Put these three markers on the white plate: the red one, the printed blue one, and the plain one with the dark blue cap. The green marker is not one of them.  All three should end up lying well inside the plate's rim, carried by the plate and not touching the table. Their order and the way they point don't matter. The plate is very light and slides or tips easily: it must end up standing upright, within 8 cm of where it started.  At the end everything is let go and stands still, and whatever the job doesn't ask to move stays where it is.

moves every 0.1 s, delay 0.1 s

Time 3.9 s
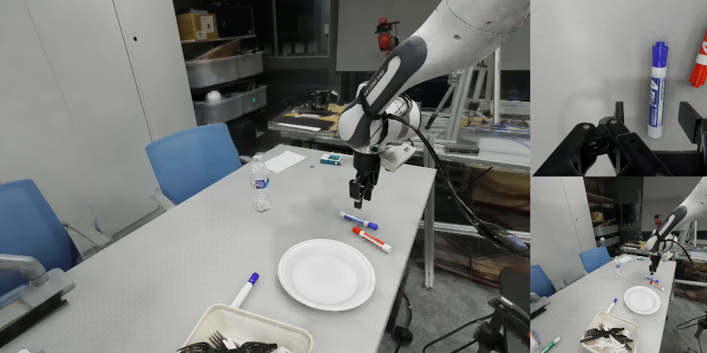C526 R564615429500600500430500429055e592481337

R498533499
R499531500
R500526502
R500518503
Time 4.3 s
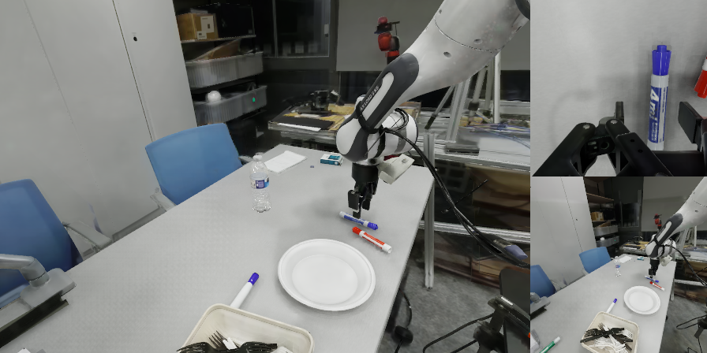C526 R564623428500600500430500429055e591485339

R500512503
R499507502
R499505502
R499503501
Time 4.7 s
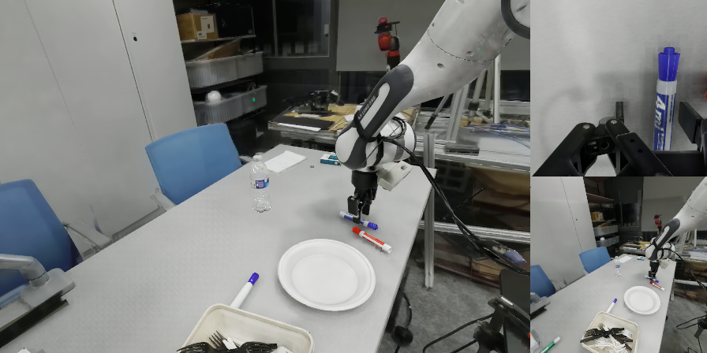C526 R564627429500600500430500429055e590488341

hold
hold
hold
hold
R500500500500500500460
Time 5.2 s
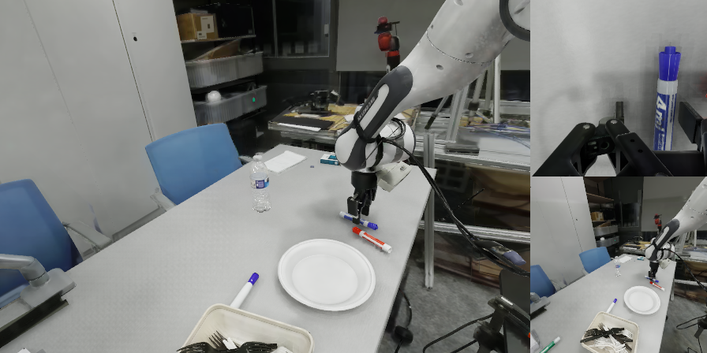C526 R564628429500600500430500429055e590488341

R500500500500500500460
R500500500500500500460
R500500500500500500460
R500500500500500500468
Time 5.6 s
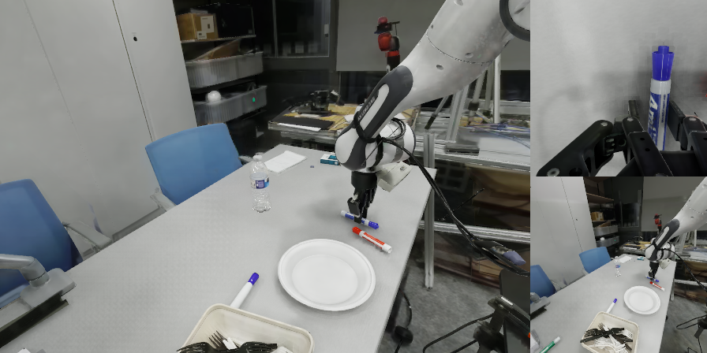C526 R564628429500600500430500429027e590488341

R500500500500500500478
R500491500500500500482
R500481500500500500482
R495461492500501500482
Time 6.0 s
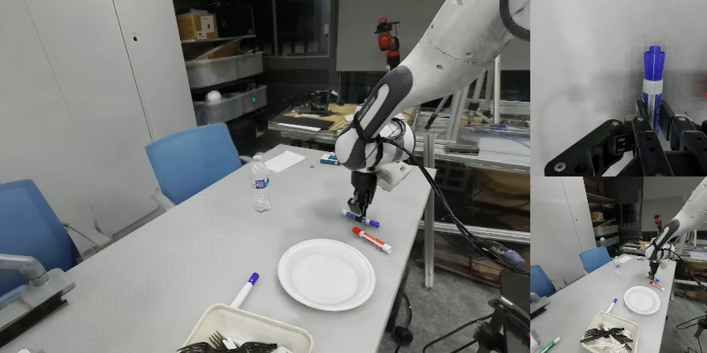C526 R564628429500600500430500429017e590488341

R490443483
R478435460498503499490
R469435438498505498490
R461447419497507497490
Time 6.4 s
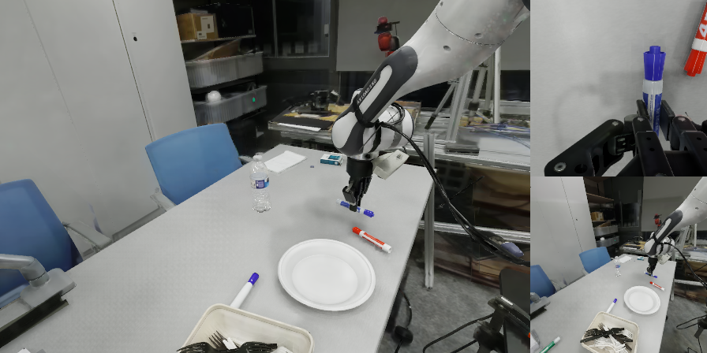C526 R557616429497600502430499429017e591482336

R459461409497508496490
R460475405498509496490
R463485407498510496490
R465493412499510496490
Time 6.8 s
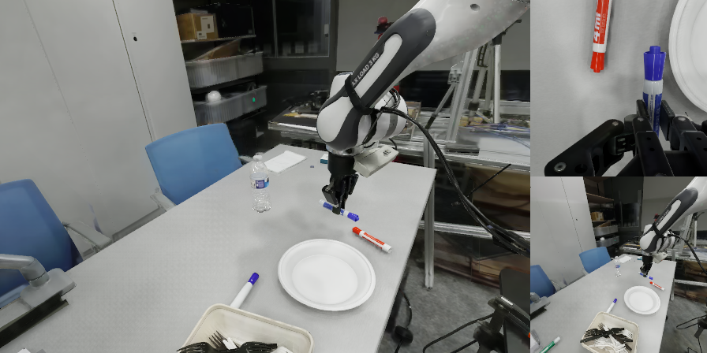C526 R539606406497600500426498432017e590472323

R466499418500510497490
R470506428501510497490
R473511435501510497490
R481514448502509498490
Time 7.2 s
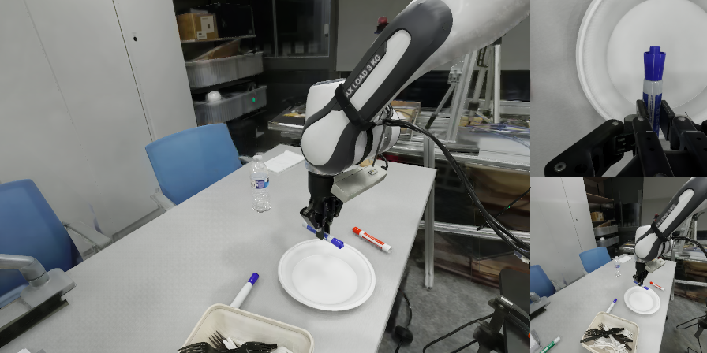C526 R525607383498600498421498438017e587469314

R486516459502508498490
R494517472502507498490
R499517482502506498490
R503512490501505498490
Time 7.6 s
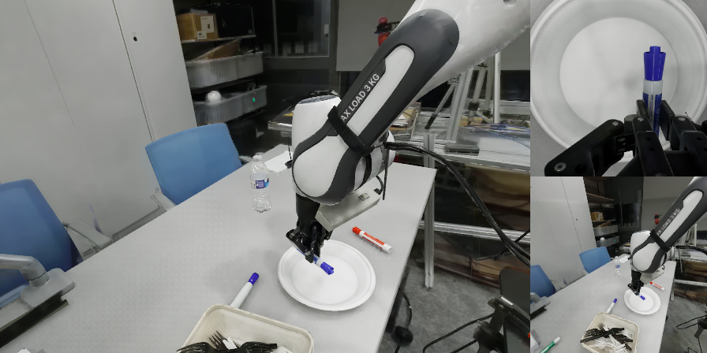C526 R517612371498600499418498443017e583470310

R505506494501504498490
R506502496501503498490
R505499496501503498490
R505498496501503498490
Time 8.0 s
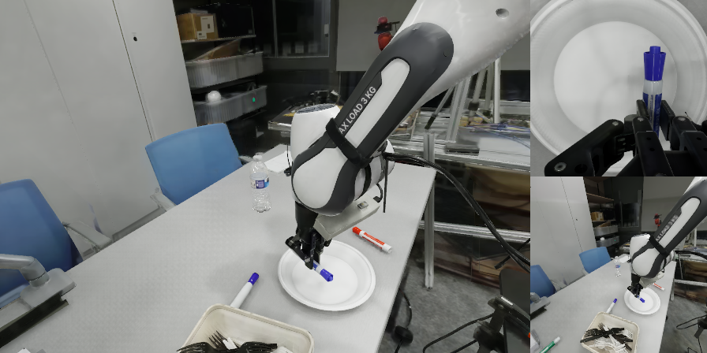C526 R517614370499600499417499444017e582471310

R505498496501503498490
R505498496
R505498497
R506498498
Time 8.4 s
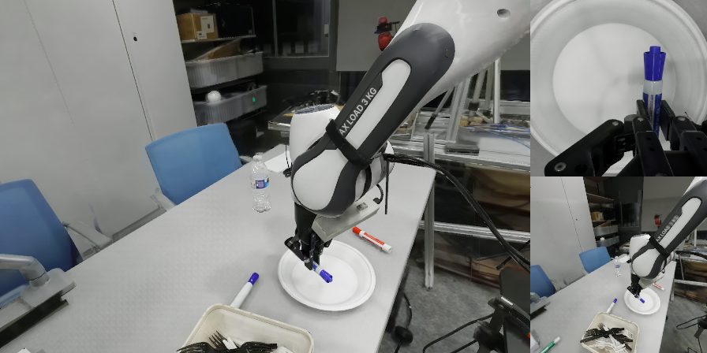C526 R517614370500600499416499446017e582471310

R505498499
R504497499
R502497499
R501497499
